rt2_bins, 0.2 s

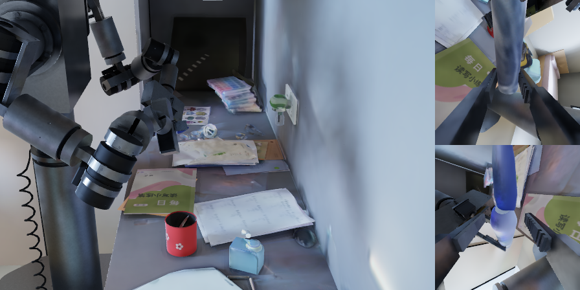R 331 -6 239, 13 87 -47, 16 -49 -86, 50. L 283 26 216, -16 -78 -60, -60 -41 69, 24. Camera 387 -1431 818, 5 91 -40, 100 -5 0

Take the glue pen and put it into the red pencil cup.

0 128 128 128 128 128 128 223 128 128 128 128 128 128 255
